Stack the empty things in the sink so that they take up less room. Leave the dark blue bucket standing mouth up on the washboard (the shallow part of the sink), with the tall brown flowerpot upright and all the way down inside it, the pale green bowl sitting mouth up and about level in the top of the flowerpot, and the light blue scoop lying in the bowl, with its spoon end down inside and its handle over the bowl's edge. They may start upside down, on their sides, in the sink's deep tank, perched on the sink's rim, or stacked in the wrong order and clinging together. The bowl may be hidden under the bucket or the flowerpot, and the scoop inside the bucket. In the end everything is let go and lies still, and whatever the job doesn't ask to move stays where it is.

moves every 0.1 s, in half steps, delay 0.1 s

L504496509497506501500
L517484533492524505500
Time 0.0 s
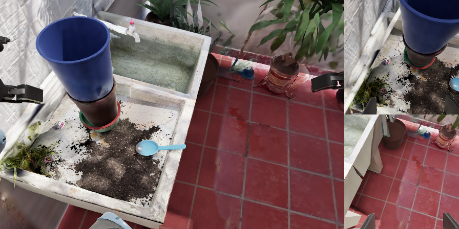C555 R597617353499588548600497506087 L412613340495587549600503506088

L538470569485548510500
L567460611477574515500
L601462652472598520500
L635470681470612524500
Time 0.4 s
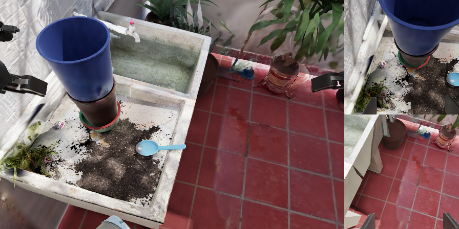C555 R597617353499588548600497506087 L416610347500589545599506488088

L661486692470616527500
L632496650479590520500
L634508632483578518500
L609510599487560513500
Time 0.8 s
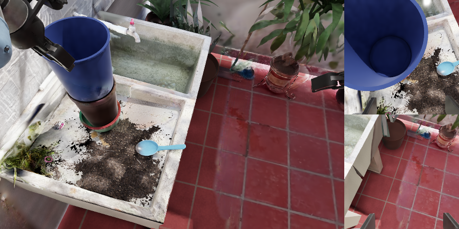C555 R597617353499588548600497506087 L431607367508594532583511446088

L579510567492540509500
L550506541494526506500
L529504522498514503500
L514502511499506502500
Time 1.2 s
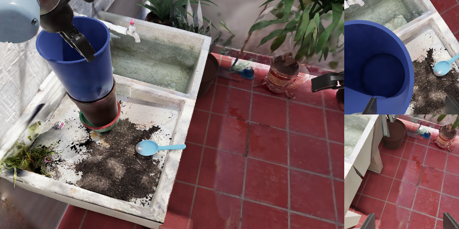C555 R597617353499588548600497506087 L442608377510596526571512430088

L507500504
hold
hold
hold
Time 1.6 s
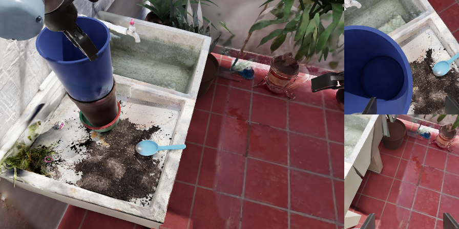C555 R597617353499588548600497506087 L443609378510596526569512429088

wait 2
L501510503500500500460
L501522505500500500460
L502534508498500499460
L504544509
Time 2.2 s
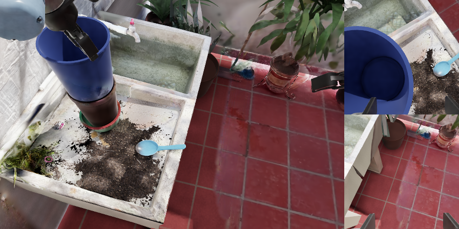C555 R597617353499588548600497506087 L443609378509596526569512429079

L506548510498500499474
L507550511498500499489
L507548511
L506546510
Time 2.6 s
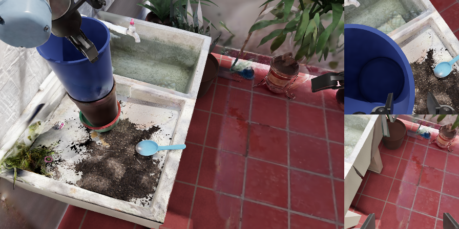C555 R597617353499588548600497506087 L444614379510596525569512429047

L505538508
L503536506
L503532506
L502526504
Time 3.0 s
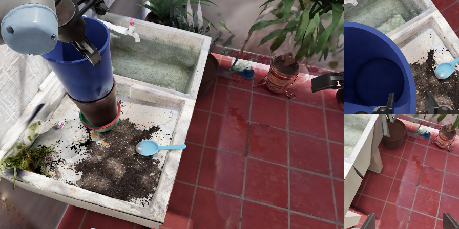C555 R597617353499588548600497506087 L444619381510596525569512429045

L502520504497500501460
L502514501497500501460
L502508501500500500460
L500506500
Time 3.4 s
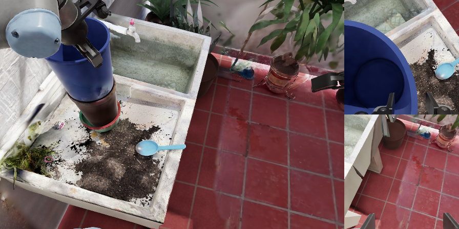C555 R597617353499588548600497506087 L445621381510596525569511429037

L500504500500500500471
L501502498500500500487
L501502498500500500488
L501502498500500500488
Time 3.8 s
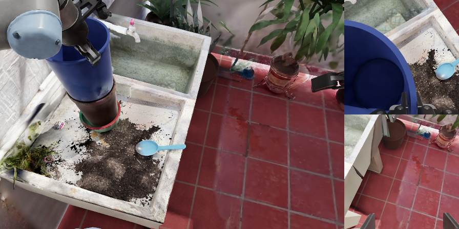C555 R597617353499588548600497506087 L445621381510596525569512429013

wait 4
L500496500
L500490500
L500480500
L500468500
L500456500
L500448500
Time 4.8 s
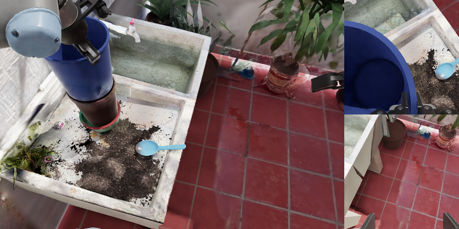C555 R597617353499588548600497506087 L445620381510596525569512429013

L500458500
L500470500
L500482500
L500490500
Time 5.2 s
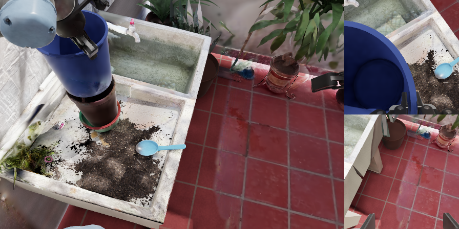C555 R597617353499588548600497506087 L445615381510596525569512429013

L500494500
hold
hold
hold
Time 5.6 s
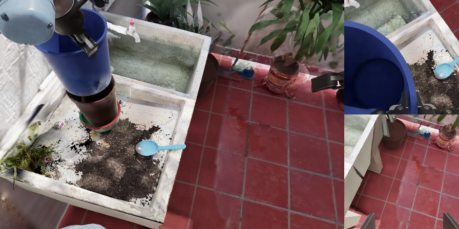C555 R597617353499588548600497506087 L445614381510596525569512429013

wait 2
L554506495498520499490
L675510475495562497490
L789514443494602494490
L765510445494592494490
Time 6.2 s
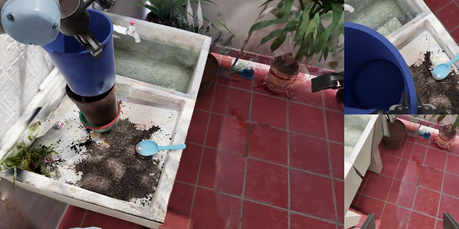C555 R597617353499588548600497506087 L452615380512596523563511423013

L702506452496570495490
L670504447498560496490
L611502461498540499490
L576502473498528499490
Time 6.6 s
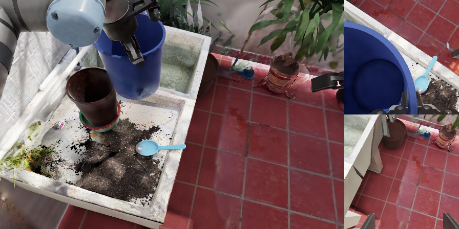C555 R597617353499588548600497506087 L480616374521597516533508406013

L544500484498516499490
L521500492498508499490
L511498497
L505498499
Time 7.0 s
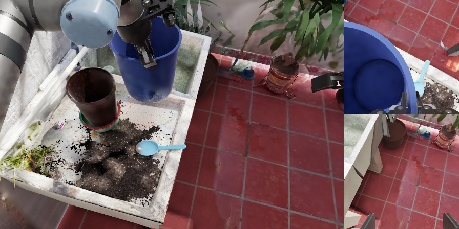C555 R597617353499588548600497506087 L487616372522597513525507403013

hold
hold
hold
hold
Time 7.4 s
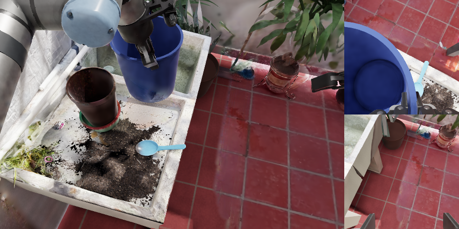C555 R597617353499588548600497506087 L488616372523597513524507403013

hold
L498516503
L498558515
L499618525
L501682531
L500736523
L500768507
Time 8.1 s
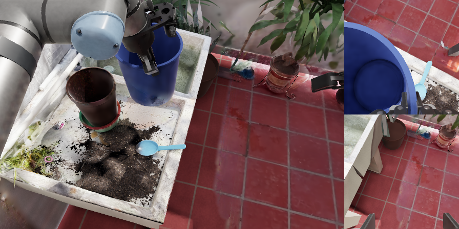C555 R597617353499588548600497506087 L488627374523597513524507403013

L500714500
L498708483
L500684472
L499652469
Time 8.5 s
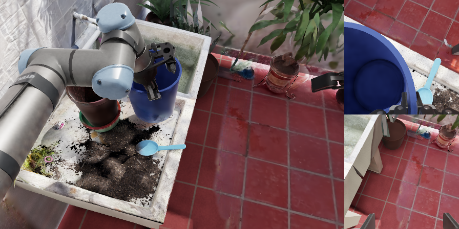C555 R597617353499588548600497506087 L488655375523597513524507403013

L499608474
L498568483
L499536490
L500518496
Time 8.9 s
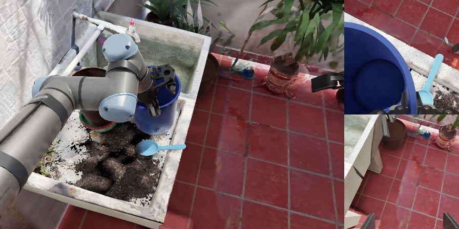C555 R597617353499588548600497506087 L488670372523597513524507403013

L499510497
L499506497
L501504498
hold
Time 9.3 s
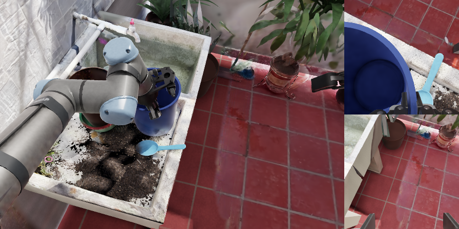C555 R597617353499588548600497506087 L488671372523597513524507403013

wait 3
L500506500
L500512500
L500518500
L500522500
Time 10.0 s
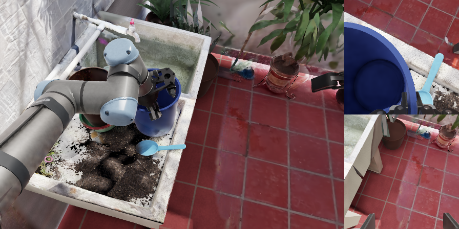C555 R597617353499588548600497506087 L488672372523597513524507403013

L500518500
L500512500
L500508500500500500518
L500504500500500500518
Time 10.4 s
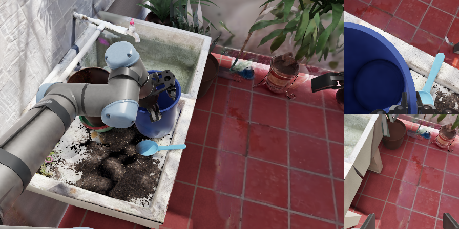C555 R597617353499588548600497506087 L488674372523597513524507403013

L498502499500500500518
L498502499500500500518
L498500499500500500508
hold
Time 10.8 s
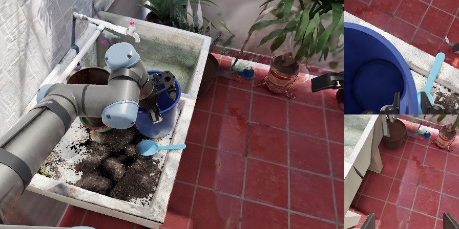C555 R597617353499588548600497506087 L488675371523597513524507403031

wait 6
L497482498
L493464496
L490440497500500500540
L489420496501500498540
L490406497501500498540
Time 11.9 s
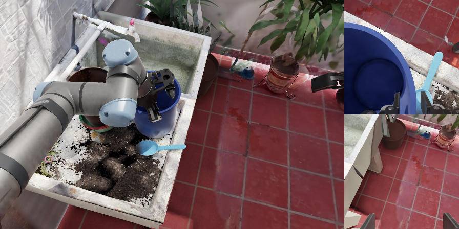C555 R597617353499588548600497506087 L487671371523597513524507403031

L495398497501500498540
L497420498500500500540
L500444500500500500525
L500468500500500500517
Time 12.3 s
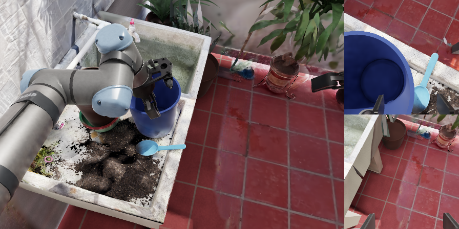C555 R597617353499588548600497506087 L486661370523596513524507403071

L500484500500500500517
L500492500
hold
hold
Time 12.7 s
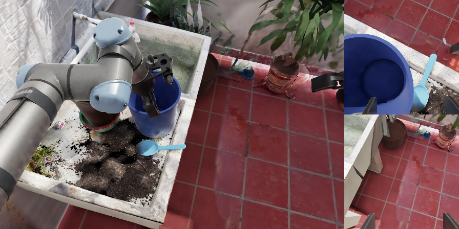C555 R597617353499588548600497506087 L486658370523596513524507403088

hold
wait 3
L441504521499490509500
L308504554494468529500
L175502571486446547500
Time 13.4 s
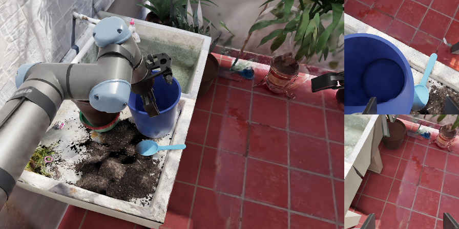C555 R597617353499588548600497506087 L484657371522597513526507404088

L202500561485450545500
L271498539487462534500
L300496521488466528500
L367496510492478518500
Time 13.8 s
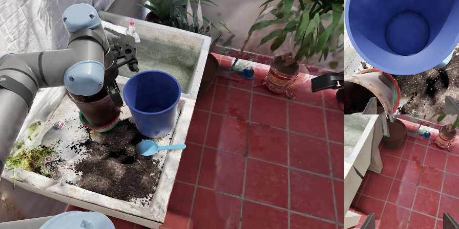C555 R597617353499588548600497506087 L451658379503599511542509410088

L407498504495484513500
L446500501496492507500
L472500500498496503500
L487502499
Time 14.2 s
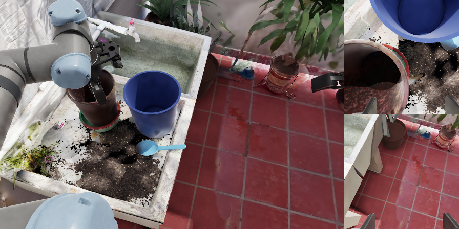C555 R597617353499588548600497506087 L438657380496600508548509413088

L496502500
hold
hold
hold
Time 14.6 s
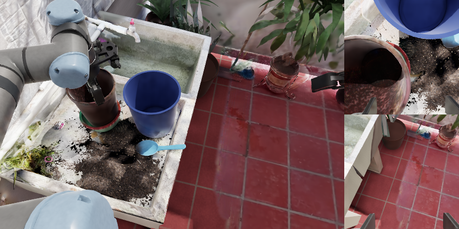C555 R597617353499588548600497506087 L437657380495600508549509413088

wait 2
L502512501500500500460
L501524503500500500460
L500534504500500500460
L500542504
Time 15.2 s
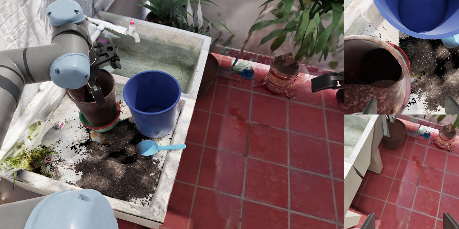C555 R597617353499588548600497506087 L437658380495600508548509413079

L498544503499500502474
L498544503499500502489
L498542503
L499538502
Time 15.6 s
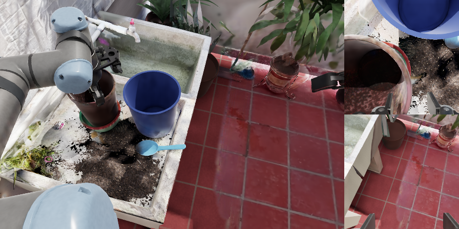C555 R597617353499588548600497506087 L437663380495600507548509413047

L499534502
L499530502
L499526502
L499518502500500500460
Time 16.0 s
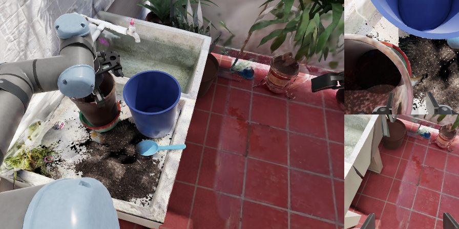C555 R597617353499588548600497506087 L437667381495600507548509413045

L500512500500500500460
L500506500500500500460
L500504500
L500502500500500500472
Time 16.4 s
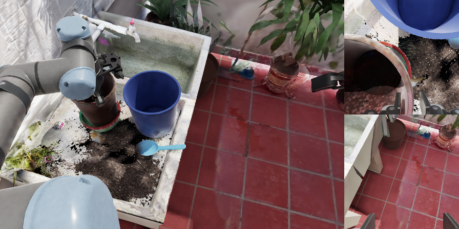C555 R597617353499588548600497506087 L437669381495600507548509413021

L500502500500500500487
L500502500500500500487
L500502500500500500487
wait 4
L500496500
L500490500
L500480500
L500468500
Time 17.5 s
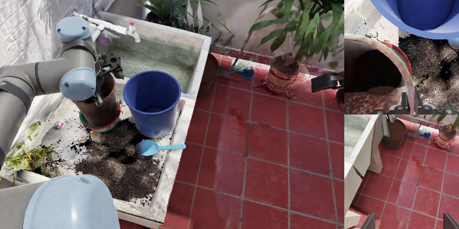C555 R597617353499588548600497506087 L437669381495600507548509413013

L500460500
L499454502
L499464502
L499474502
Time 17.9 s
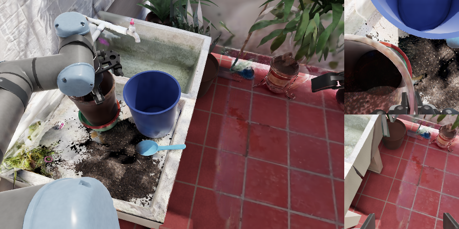C555 R597617353499588548600497506087 L437666380495600507548508413013

L499482502
L499488502
L499490502
L499492502
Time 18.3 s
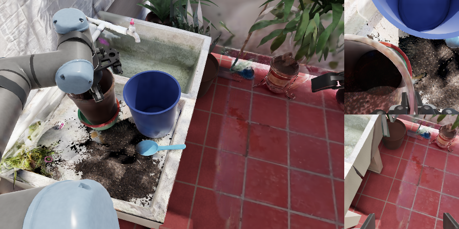C555 R597617353499588548600497506087 L437664381495600507548508413013

L499496502
hold
hold
hold
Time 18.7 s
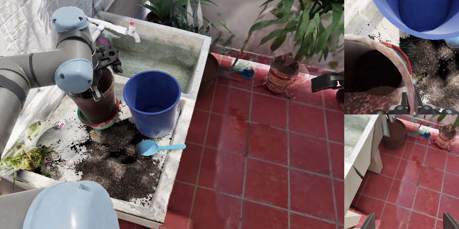C555 R597617353499588548600497506087 L437663381495600507548509413013

hold
R489502510501496498500
R463510536504484493500
R415520573506466485500
R355538612512446475500
R288556640516426465500
R316548615515436471500
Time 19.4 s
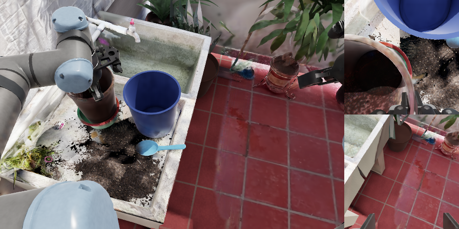C555 R588619361498587550598492518087 L437663381494600507548509413013

R264564614518424466500
R319550579515444474500
R259568574521428468500
R313554550517446475500
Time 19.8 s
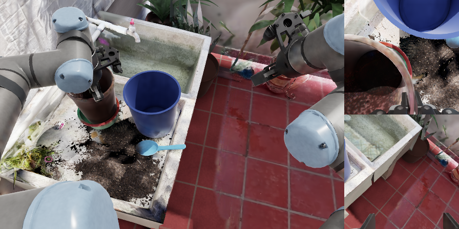C555 R563626375494584555587477544087 L437663381495600507548509413013

R246572541523428469500
R302558525517446475500
R241578506523430469500
R299562498519446476500
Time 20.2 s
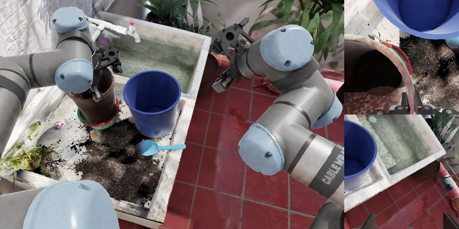C555 R537633381488580559569464562087 L437663381495600507548509413013

R247580472525432473500
R307562472519448479500
R268578445524438475500
R253588419528432472500
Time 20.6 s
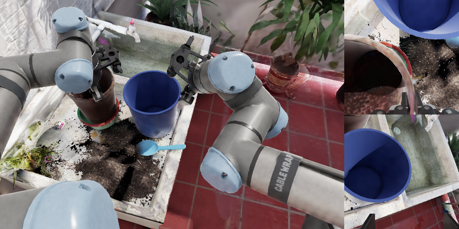C555 R509641379481576562547452574087 L437663381495600507548509413013

R300572426524446479500
R302574411524444479500
R329568411523452481500
R363556422518460485500
